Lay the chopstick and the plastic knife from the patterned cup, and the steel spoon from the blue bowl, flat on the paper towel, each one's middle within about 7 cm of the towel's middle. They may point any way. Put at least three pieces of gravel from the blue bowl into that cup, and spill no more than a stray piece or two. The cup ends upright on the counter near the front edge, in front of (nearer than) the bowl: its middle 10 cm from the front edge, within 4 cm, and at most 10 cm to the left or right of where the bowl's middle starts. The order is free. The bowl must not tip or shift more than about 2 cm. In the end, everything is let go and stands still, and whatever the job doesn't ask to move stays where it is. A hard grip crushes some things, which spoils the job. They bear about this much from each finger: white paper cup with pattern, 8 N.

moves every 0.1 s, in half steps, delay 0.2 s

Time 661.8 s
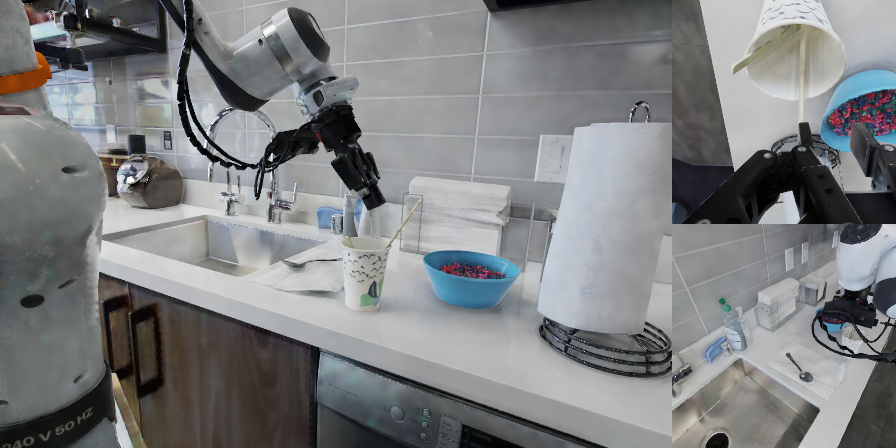C513 R522534416547585477543500590034e432434336

R521484464494512487500
R518482468494512487500
R518482474496510487500
R515482480495508489500
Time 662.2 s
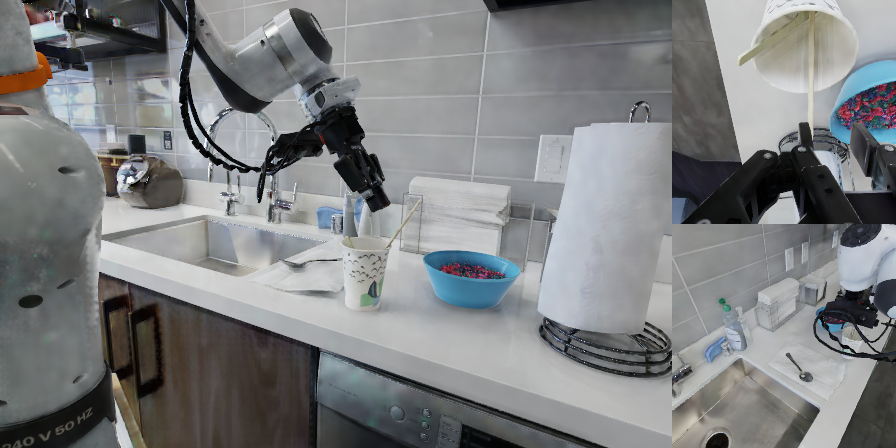C513 R524535413548584474546501589034e432434336

R513482481495506489500
R513482481495506491500
R513482481495506491500
R510482485497506492500
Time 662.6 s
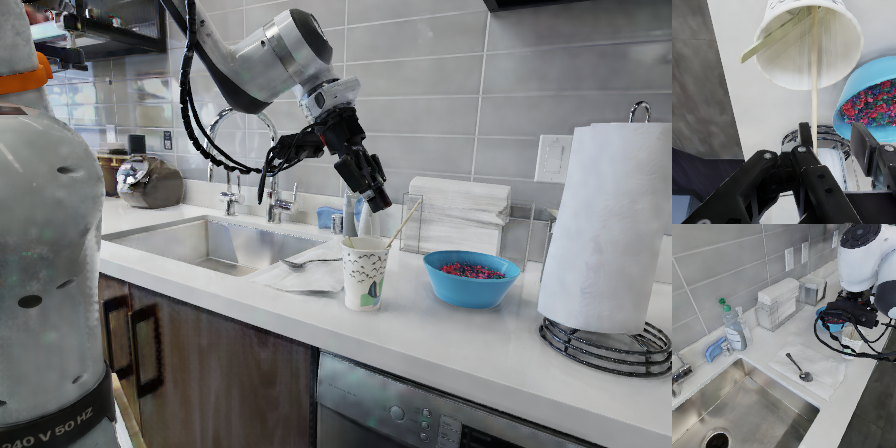C513 R524535412549583473547501588034e432434336

R507484491499504494500
R504488497
R502492500
hold
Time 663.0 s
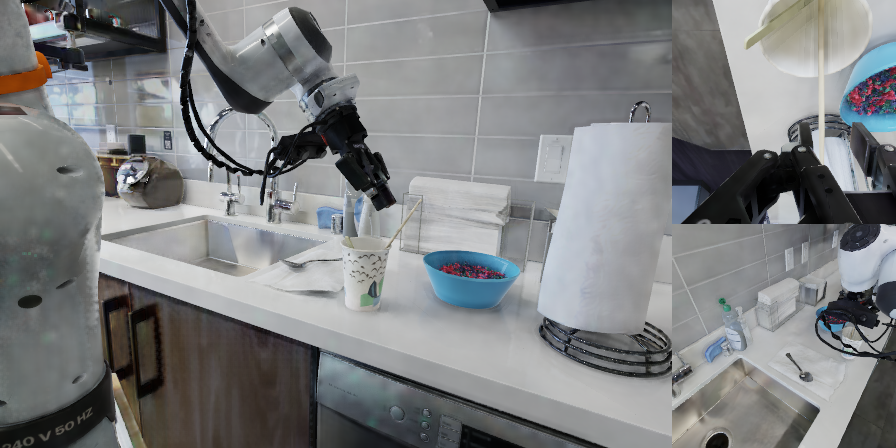C513 R525533410551581471550500587034e432434336

hold
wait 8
R517528494500498502500
R532552486
R537562483500496502500
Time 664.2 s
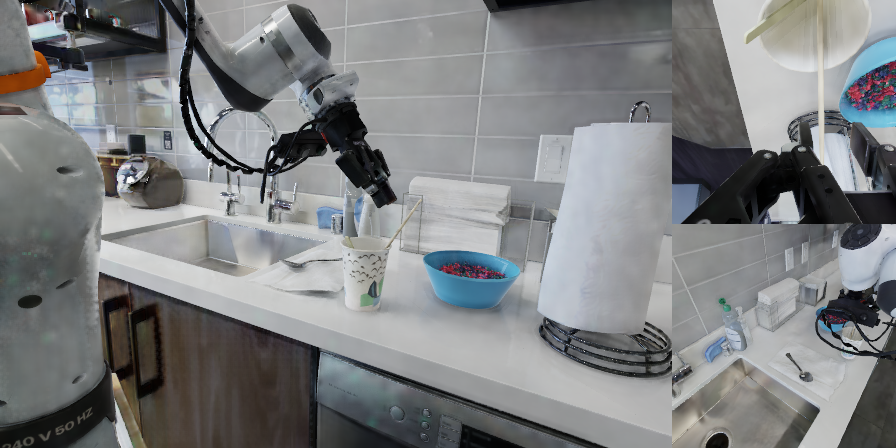C513 R526532410551581471550500587034e432434336

R536568485
R532564488504496501500
R523552493506496501500
R517542496506496501500
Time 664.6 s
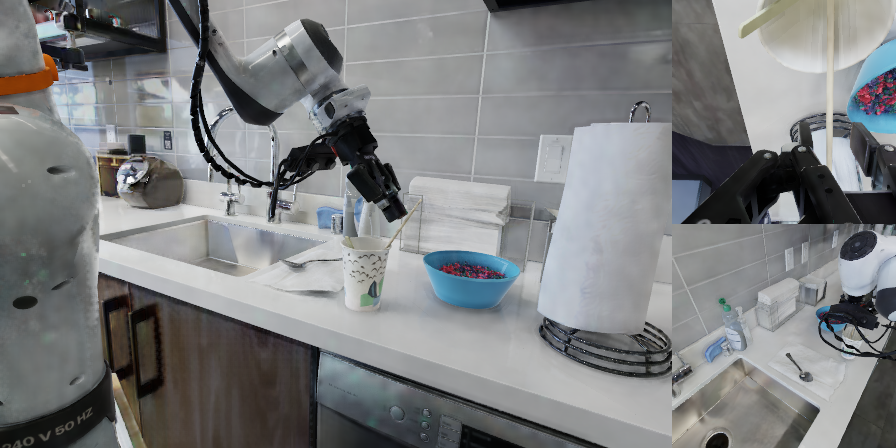C513 R531539407551580469550502587034e435434338

R508528501506496501500
R504518503506496501500
R501514504506498501500
R499512504506498501500
